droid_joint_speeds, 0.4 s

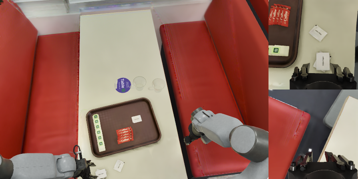R joints 72 67 -146 102 -54 34 10, 431 -280 95, 0 0 -100, -55 84 0, 35. L joints -79 -42 155 -133 -70 12 2, 265 220 75, 14 -32 -94, -94 -33 -2, 57. Camera 61 -6 1308, 50 3 -87, 4 -100 -1

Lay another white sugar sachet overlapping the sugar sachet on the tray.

[0.00, 0.00, 0.00, 0.00, 0.00, 0.00, 0.00, 0.60, -0.06, 0.15, 0.08, 0.00, 0.14, 0.05, 0.07, 0.35]
